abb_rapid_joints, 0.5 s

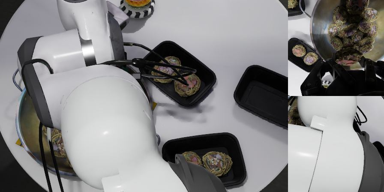R joints -12 30 -6 -98 2 132 13, 654 -208 177, 4 -5 -100, 50 87 -2, 64. Camera 141 -13 1105, 40 -25 -88, -53 -85 0
MoveAbsJ [-11.8,30.2,-6.1,-98.3,1.9,131.8,12.7], vmax, fine, tool0;
g_MoveTo 64.0;

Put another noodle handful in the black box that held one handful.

MoveAbsJ [-12.6,24.8,-7.2,-108.8,1.7,138.5,10.7], vmax, fine, tool0;
g_MoveTo 23.9;
